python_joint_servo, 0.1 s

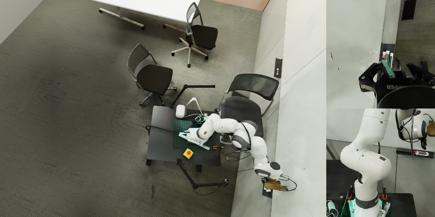R joints -29 26 -6 -117 -25 172 -92, 587 -391 109, 33 -35 -88, -93 6 -37, 42. Camera -333 -531 1768, -6 41 -91, 99 14 0
arm.servo_j([-0.514, 0.461, -0.099, -2.046, -0.438, 2.999, -1.611])
arm.gripper.move(0.042)

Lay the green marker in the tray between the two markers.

arm.servo_j([-0.502, 0.350, -0.106, -2.141, -0.454, 2.966, -1.605])
arm.gripper.move(0.082)
